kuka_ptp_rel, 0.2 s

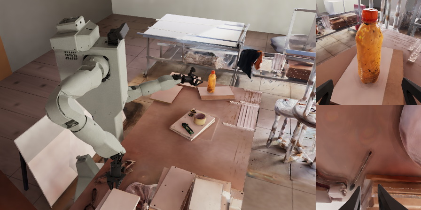R joints -2 -105 63 122 0 -44 31, 194 -584 76, -4 -43 -90, 99 -10 0, 22. L joints 6 4 26 -91 2 20 0, 640 558 161, 87 44 -21, 45 -89 0, 89. Camera 550 -1527 1307, -10 82 -56, 99 12 0

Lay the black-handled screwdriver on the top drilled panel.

R: PTP_REL {A1 0.01, A2 0.05, A3 -0.05, A4 -0.14, A5 0.00, A6 0.07, A7 0.02}
R: GRIP(22.3)
L: GRIP(90.0)
